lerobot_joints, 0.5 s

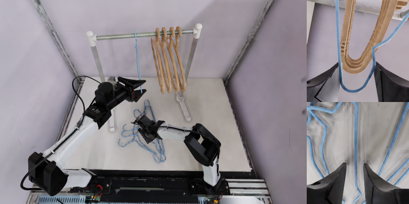R joints 52 113 71 -23 4 9, 264 18 18, 32 28 -91, 67 -75 0, 28. L joints -27 79 69 2 13 -96, 370 43 385, 77 -63 -12, 18 4 98, 49. Camera -116 -4 958, 57 0 -82, 1 -100 1
{"right_j1.pos": 51.8, "right_j2.pos": 113.5, "right_j3.pos": 71.2, "right_j4.pos": -23.0, "right_j5.pos": 4.0, "right_j6.pos": 9.3, "right_grip.pos": 32, "left_j1.pos": -26.9, "left_j2.pos": 78.9, "left_j3.pos": 69.0, "left_j4.pos": 2.2, "left_j5.pos": 12.7, "left_j6.pos": -96.2, "left_grip.pos": 57}

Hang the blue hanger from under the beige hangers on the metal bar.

{"right_j1.pos": 51.7, "right_j2.pos": 113.4, "right_j3.pos": 71.5, "right_j4.pos": -22.8, "right_j5.pos": 3.9, "right_j6.pos": 9.2, "right_grip.pos": 33, "left_j1.pos": -26.9, "left_j2.pos": 78.4, "left_j3.pos": 68.5, "left_j4.pos": 2.6, "left_j5.pos": 12.5, "left_j6.pos": -95.7, "left_grip.pos": 9}
